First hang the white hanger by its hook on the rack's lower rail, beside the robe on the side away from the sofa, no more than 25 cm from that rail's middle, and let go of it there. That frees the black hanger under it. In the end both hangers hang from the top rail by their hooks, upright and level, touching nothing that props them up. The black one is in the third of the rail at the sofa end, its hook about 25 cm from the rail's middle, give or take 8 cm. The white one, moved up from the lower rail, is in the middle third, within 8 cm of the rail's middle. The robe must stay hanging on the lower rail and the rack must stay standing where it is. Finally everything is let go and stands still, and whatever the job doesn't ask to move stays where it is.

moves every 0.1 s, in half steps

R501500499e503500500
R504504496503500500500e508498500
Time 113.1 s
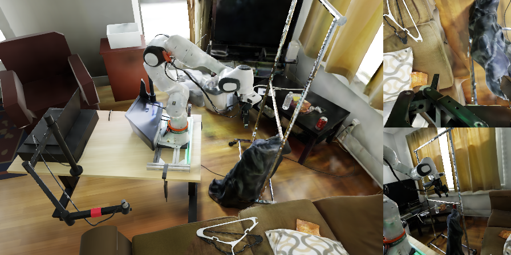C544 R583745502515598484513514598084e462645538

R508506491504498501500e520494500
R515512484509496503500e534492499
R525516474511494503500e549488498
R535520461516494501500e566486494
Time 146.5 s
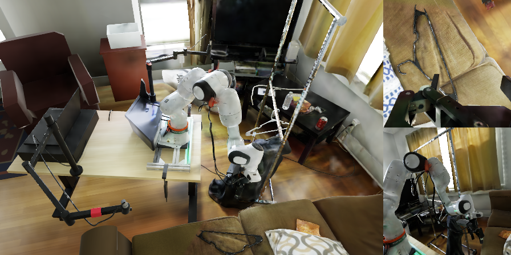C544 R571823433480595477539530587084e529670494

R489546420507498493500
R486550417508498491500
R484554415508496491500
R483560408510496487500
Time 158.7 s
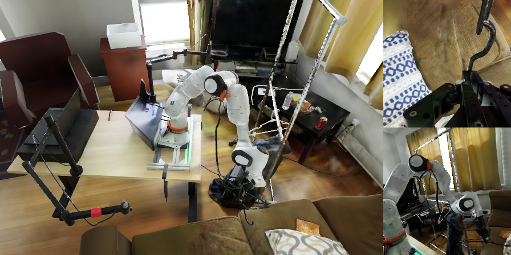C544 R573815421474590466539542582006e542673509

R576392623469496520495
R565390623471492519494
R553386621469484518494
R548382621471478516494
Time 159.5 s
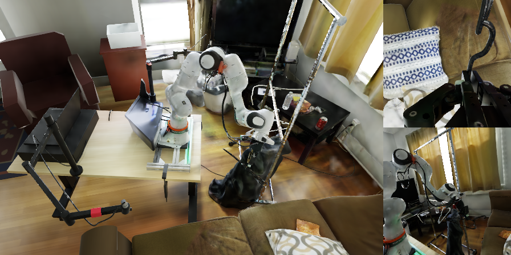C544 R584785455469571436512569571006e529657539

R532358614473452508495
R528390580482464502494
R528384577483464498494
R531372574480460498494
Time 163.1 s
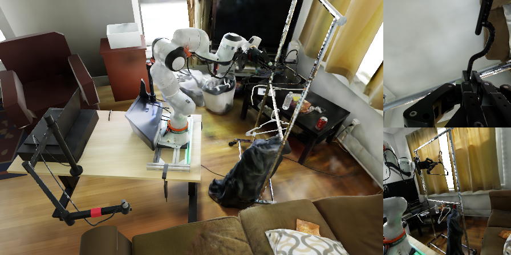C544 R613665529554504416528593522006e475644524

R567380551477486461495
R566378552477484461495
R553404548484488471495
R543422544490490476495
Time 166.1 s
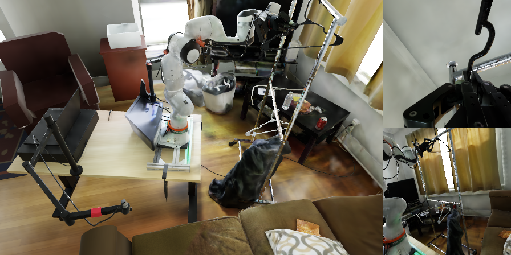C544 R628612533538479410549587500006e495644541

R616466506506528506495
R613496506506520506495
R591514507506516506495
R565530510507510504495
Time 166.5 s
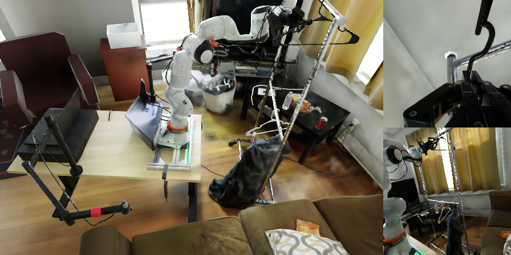C544 R641609532531479407548587497006e512649548

R543538510507508504495
R527542509507506504495
R517536508507506504495
R511536505506506503495
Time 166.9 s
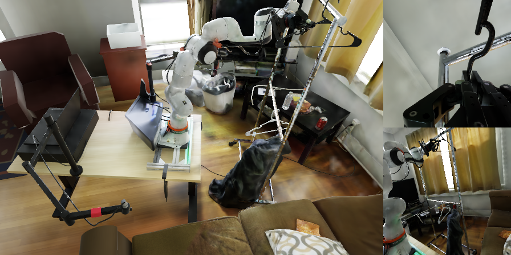C544 R645612533531480407547588496006e516651550

R507536504506504503495
R506538506507504501495
R504542504507504501495
R503544506506504500495
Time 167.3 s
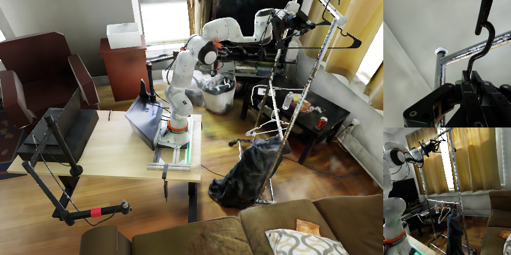C544 R646614533531480407547588497006e517651550

R501548504504504501495
R501542504504506501495
R499536504504506501495
R497530503506506500495
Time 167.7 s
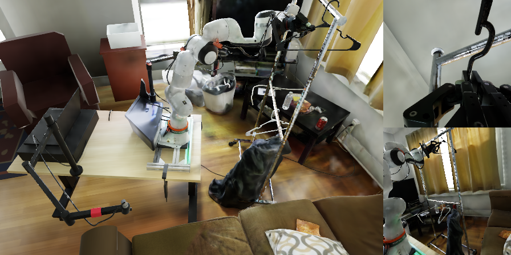C544 R647616533531480407547588497006e517651550

R496526504506506500495
R496526504506506500495
R496526504506506500495
R497522506
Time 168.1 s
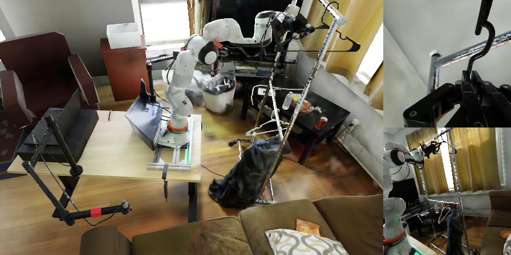C544 R646618532530481406547588497006e517651551

R499516507
R500508508
R500500506
R500496503
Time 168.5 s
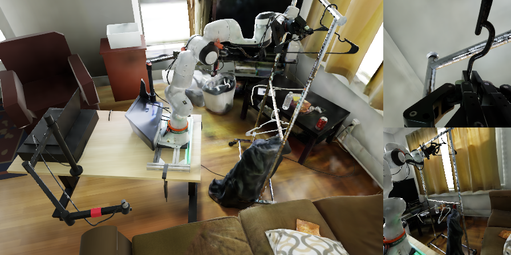C544 R646620533529482406547588497006e518652551

R500494500
R501494499
hold
hold
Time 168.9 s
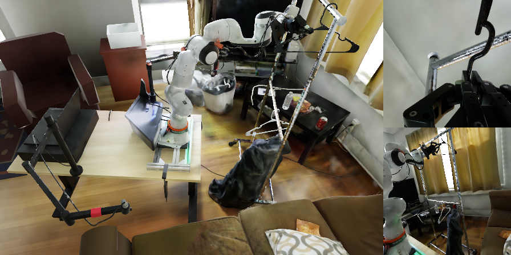C544 R646619533529482406547588498006e518652551

hold
hold
hold
hold
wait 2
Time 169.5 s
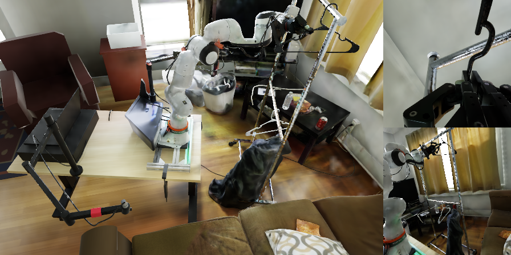C544 R646620534529482406547588498006e518652552

R500498497499500501530
R500500497499500501530
R500500497499500501528
R499500499499500501519
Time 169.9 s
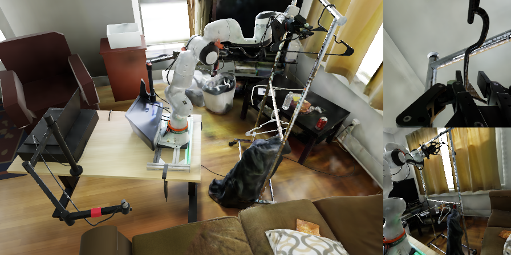C544 R646619533528482406547588498030e518652551

R500500500499500501510
hold
hold
hold
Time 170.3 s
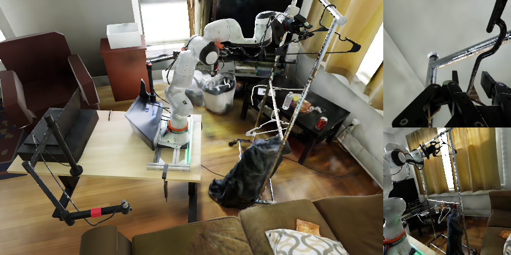C544 R646619533528482406547588498036e518652551

hold
hold
hold
hold
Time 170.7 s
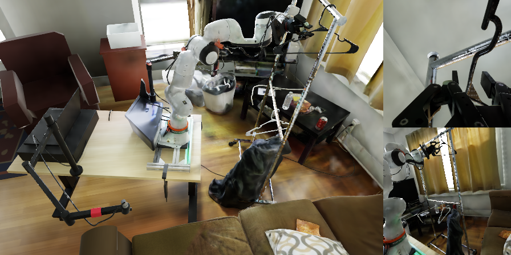C544 R646619533528482406547588498036e518652551

hold
hold
hold
hold
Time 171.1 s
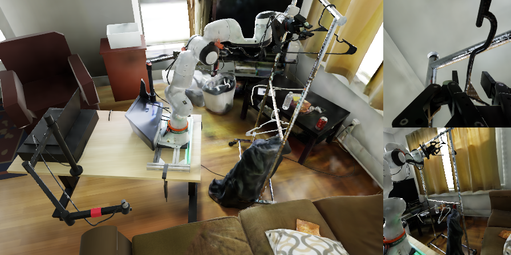C544 R646620533528482406547588498036e518652551

hold
hold
hold
hold
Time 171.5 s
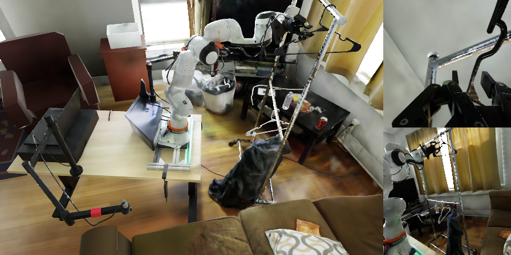C544 R646620533528482406546589498036e518652552

R491502527
R480508556
R473510571
R455518579
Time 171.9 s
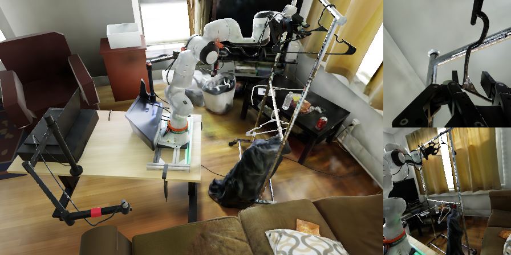C544 R644621539529482406546589498036e518652553

R442520578
R434522572
R442542561503500497500
R453560549
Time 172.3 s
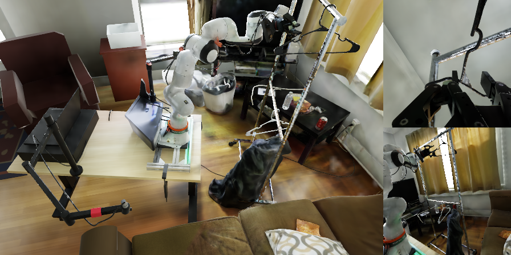C544 R637625551529482406545589497036e516652556

R461578538506498494500
R469566520507500496500
R476572516508500494505
R479578516510500496505
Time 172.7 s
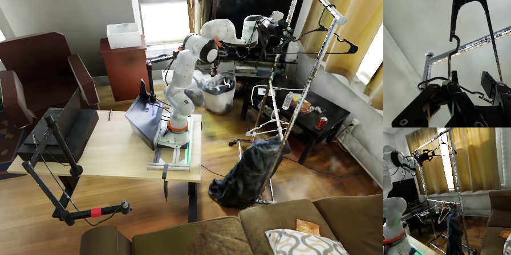C544 R635635555530482406546589498038e515652556

R481592520511500494500
R482576519510500496500
R483578523508500494509
R485584524508500494509
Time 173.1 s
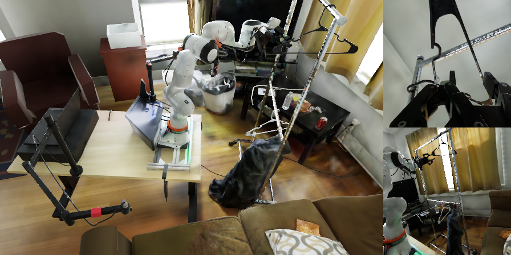C544 R634646558531484406546589500046e515652557

R485594527508502494507
R486578523506502494500
R488580524506502494510
R486584526506502494510
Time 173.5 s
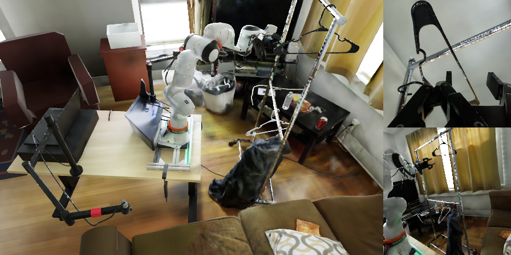C544 R634657562531484406547588501056e517653559

R485592527506504494508
R483574523506504494500
R485578524506504494510
R486582526504502493510
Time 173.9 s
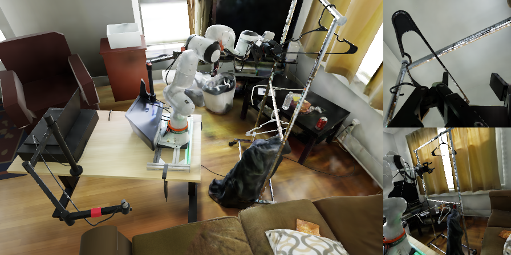C544 R634668565531484406548588501064e519656562

R485592527504502493510
R485574522503502494500
R485578524503502494510
R485580524503502494510
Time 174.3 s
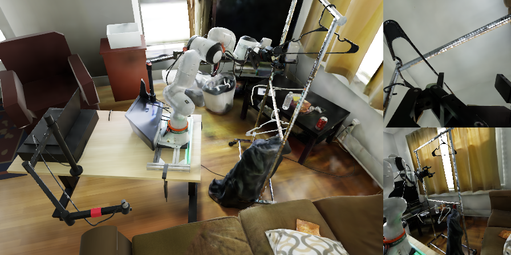C544 R634680569532483407548588501076e522658565

R485590527503502494508
R485572522503504494500
R485576522503502494500
R485580524501502493500
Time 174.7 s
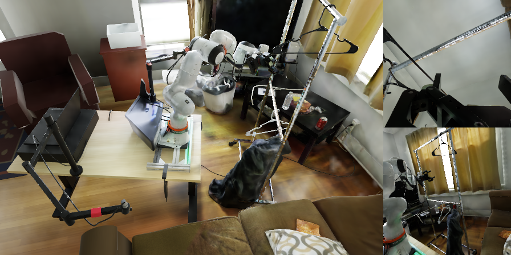C544 R633691572533482407549587500080e525662568

R485590527501500493500
R485572522501502493500
R483576523500502494500
R483580523500500494500
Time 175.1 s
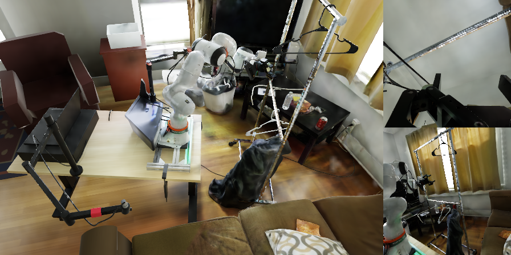C544 R633702575534480408549587499080e528666571

R484588526
R485572522503500494500
R485574522501500493500
R486578523501498493500
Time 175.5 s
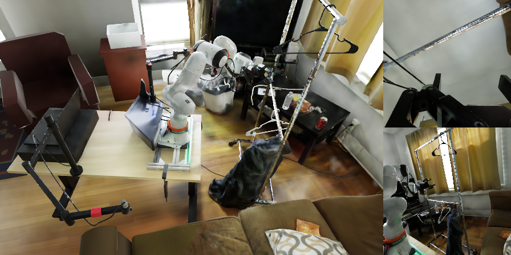C544 R633714578537478410550587499080e531670574

R485588524500498494500
R485570522
R483576523500498494500
R485578524501498493500
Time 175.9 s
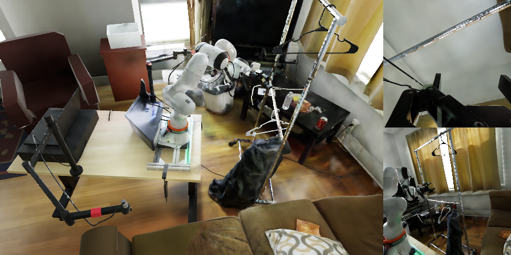C544 R632725581540476412550587499080e533675578

R485586527501496493500
R486568523501498493500
R488572524501496493500
R491576527501496493500
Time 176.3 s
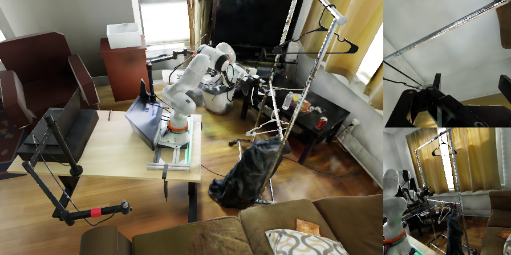C544 R631736584543474414550587499080e535681581

R494584530501494493500
R495568526503494494500
R496574527503492494500
R499578530503490494500
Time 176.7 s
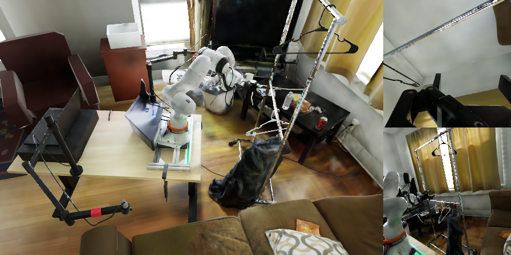C544 R629747587547473416550587500080e536686584

R501586534501488496500
R503570528501490496500
R503576531501490496500
R505580530503488494500
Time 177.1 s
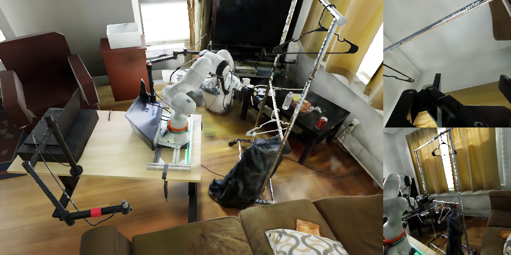C544 R628759590551472419549587501080e537693588

R505588532503486494500
R505570527503488494500
R505574527500486494500
R505580527501484496500
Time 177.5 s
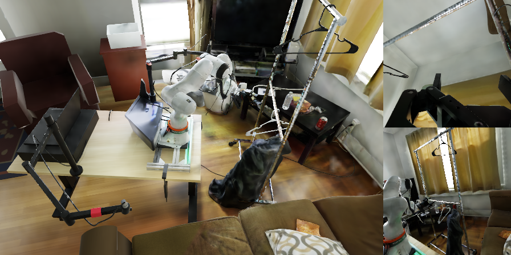C544 R628770593556472422549587503080e538699590

R505590530501482496500
R505572524503486494500
R503576523501486496500
R505580521501484496500
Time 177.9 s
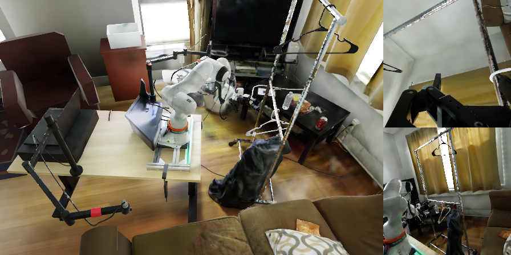C544 R627781595562471427548588506080e538706593

R506590523500482497500
R505572518501486496500
R506576514500486497500
R509582511500484497500
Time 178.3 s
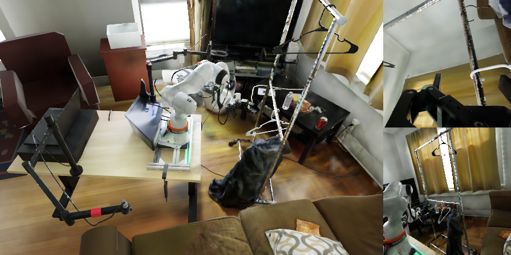C544 R626793596568471433546589508080e538714595

R510588510500482497500
R509574508500486497500
R507568504500486497500
R509558505500488497500
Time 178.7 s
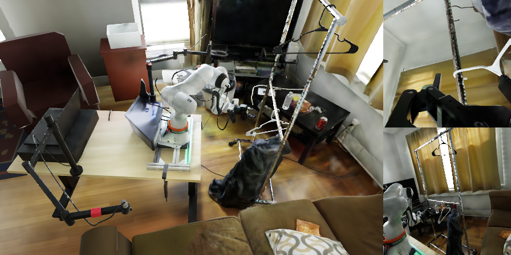C544 R626804596573470438544589508080e538721596

R510550504503488497500
R510542504503490497500
R509536505503492497500
R510530507503492497500
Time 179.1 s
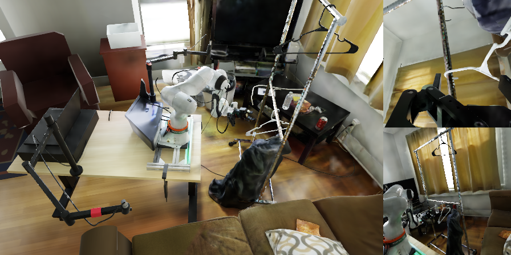C544 R626810595575470441543590509080e538725596

R509528508503494497500
R509526508504494496500
R507526507504494496500
R509526505504494496500
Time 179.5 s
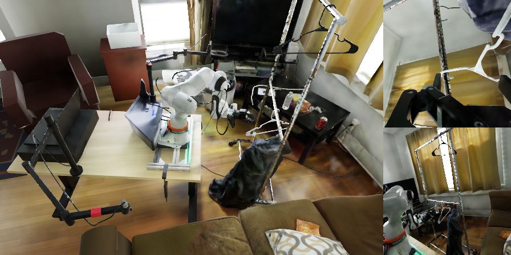C544 R627813595576470443542590509080e538727596

R509520505503494497500
R507514507504494496500
R509508508506496497500
R507506510506496497500
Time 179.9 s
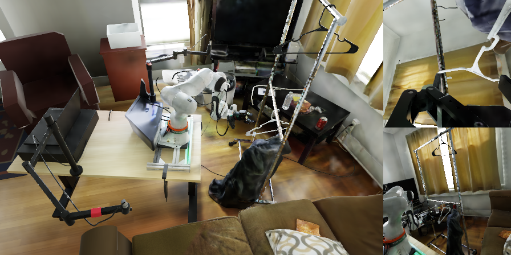C544 R627815594577470444542590509080e537729596

R507504510506496497500
R506504508506498497500
R504504507
R503504503
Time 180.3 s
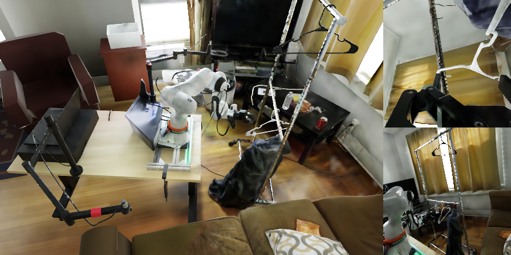C544 R628815596578470444543590511080e537729596

hold
R500504497
R499502496
hold
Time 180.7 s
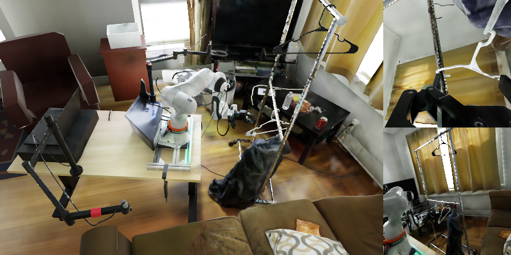C544 R628815596578470445543589511080e537730596

hold
R497498497
hold
hold
hold
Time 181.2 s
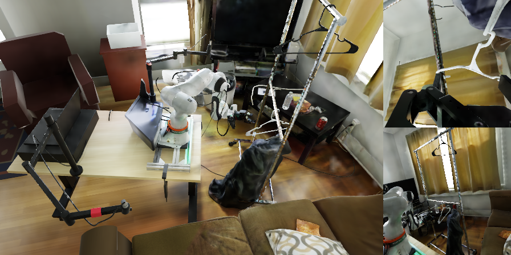C544 R628815595577470444543589511080e537730596

hold
hold
R522504483500500500472
R545512462500500503472
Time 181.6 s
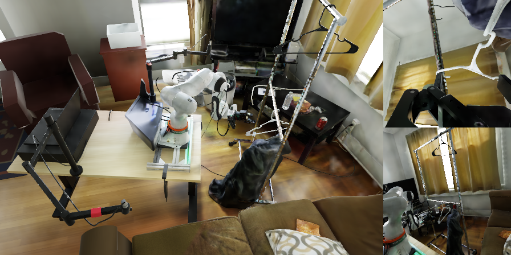C544 R629815595577470444543590511073e537730596

R554516455500500503474
R560516449500502503468
R556514454500502503477
R552512464500500503486
